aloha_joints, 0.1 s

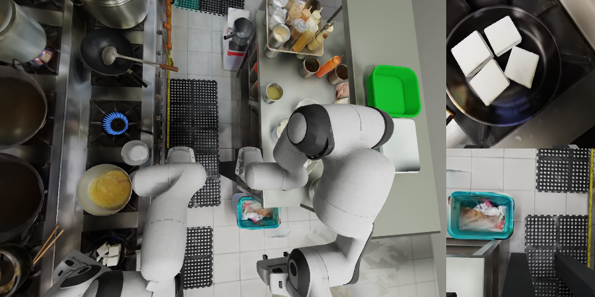R joints 0 -38 1 -159 0 120 44, -328 -207 395, 1 1 -100, -2 100 1, 78. L joints 6 41 -47 -124 45 144 9, -385 590 155, 6 4 -100, 59 80 7, 41. Camera 54 105 1045, 9 -15 -98, -1 -99 15
[0.103, 0.709, -0.819, -2.160, 0.778, 2.506, 0.152, 0.53, 0.006, -0.659, 0.010, -2.772, -0.005, 2.099, 0.777, 1.00]

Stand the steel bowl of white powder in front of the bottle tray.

[0.084, 0.695, -0.801, -2.148, 0.789, 2.501, 0.106, 0.53, 0.006, -0.659, 0.010, -2.772, -0.005, 2.099, 0.777, 1.00]
